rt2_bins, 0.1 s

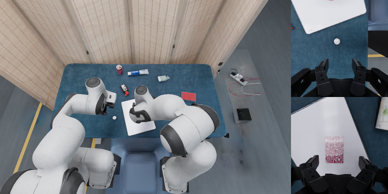R 382 5 86, 2 -1 -100, -12 -99 1, 81. L 325 242 219, -2 2 -100, -100 2 2, 50. Camera -42 -28 1174, 44 1 -90, 6 -100 2

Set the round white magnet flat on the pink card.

0 128 127 135 128 128 128 1 128 127 121 128 128 128 105
